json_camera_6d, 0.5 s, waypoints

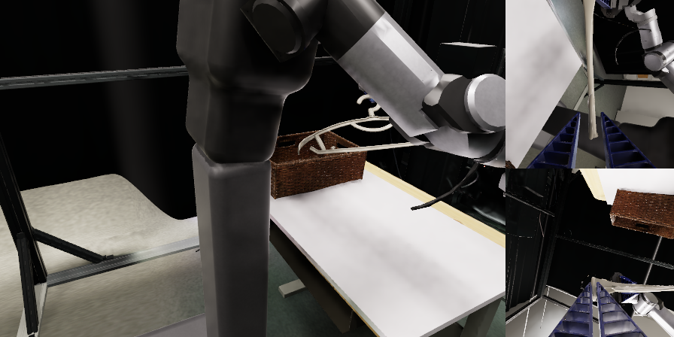R 516 -78 821, -8 -20 98, -95 31 -2, 9. L 336 -201 943, 1 83 -56, -17 -55 -82, 29. Camera 594, 0 -90 -43
{"right": {"position": [0.516, -0.078, 0.821], "rotation": [0.302, 0.930, 0.211, -0.950, 0.312, -0.018], "gripper": 0.009}, "left": {"position": [0.336, -0.201, 0.943], "rotation": [0.986, -0.103, -0.135, -0.169, -0.546, -0.821], "gripper": 0.029}}

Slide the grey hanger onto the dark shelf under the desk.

{"right": {"position": [0.516, -0.078, 0.821], "rotation": [0.303, 0.929, 0.211, -0.949, 0.313, -0.017], "gripper": 0.000}, "left": {"position": [0.335, -0.252, 0.978], "rotation": [0.985, -0.106, -0.137, -0.173, -0.549, -0.818], "gripper": 0.045}}
